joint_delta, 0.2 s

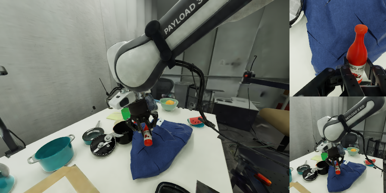R joints 16 28 -7 -98 -4 113 -108, 595 79 130, -22 -15 -96, -84 -48 26, 30. Camera 429 357 410, 50 -80 -33, -85 -53 -1

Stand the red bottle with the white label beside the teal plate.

R528432467393426538593470
